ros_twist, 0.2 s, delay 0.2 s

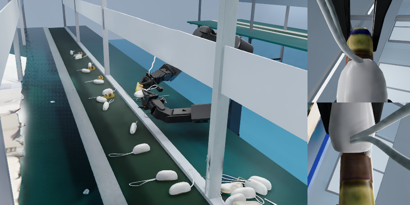R 471 -86 241, 82 58 -2, -22 33 92, 21. L 479 -17 214, 28 -86 42, 22 -37 -90, 29. Camera 1038 1681 808, -33 -88 -34, -94 35 0

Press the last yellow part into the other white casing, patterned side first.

right_twist: {linear: {x: 0.007, y: 0.026, z: -0.011}, angular: {x: 0.00, y: 0.00, z: 0.00}}
right_gripper: {position: 0.015}
left_twist: {linear: {x: 0.000, y: 0.000, z: 0.000}, angular: {x: 0.00, y: 0.00, z: 0.00}}
left_gripper: {position: 0.016}
